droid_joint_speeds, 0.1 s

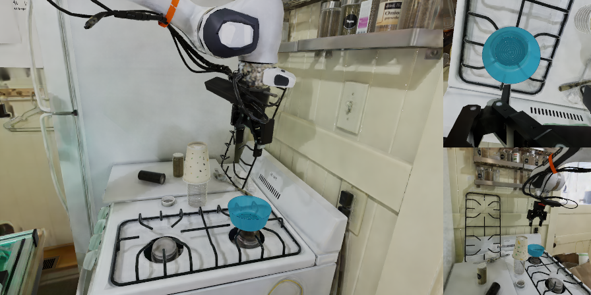R joints 8 13 -11 -104 9 117 -12, 624 -5 258, 3 10 -99, -7 99 10, 80. Camera 286 -534 478, 42 84 -33, 90 -43 4

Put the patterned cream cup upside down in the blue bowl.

[0.07, -0.08, 0.06, -0.10, -0.02, 0.03, 0.12, 0.09]
